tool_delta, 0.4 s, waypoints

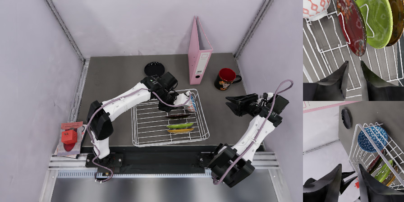R 356 718 392, -30 51 81, 18 86 -48, 30. L 68 784 384, 53 85 -8, -20 3 -98, 22. Camera 964, -3 88 48, 100 3 0

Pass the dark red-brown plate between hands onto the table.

R500500500500500500501 L497521507491500498499
